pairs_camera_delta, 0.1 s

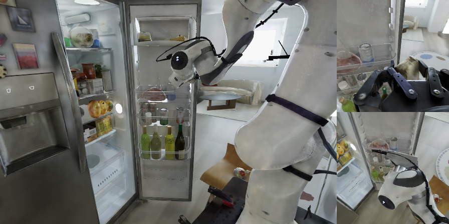R 128 -192 952, 25 -1 97, 97 7 -25, 58. Camera 1384, 0 -95 -32

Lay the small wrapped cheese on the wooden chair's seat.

position x=+15 y=+26 z=+18 rotation rx=+2.0 ry=+2.7 rz=+2.1 grip=-40
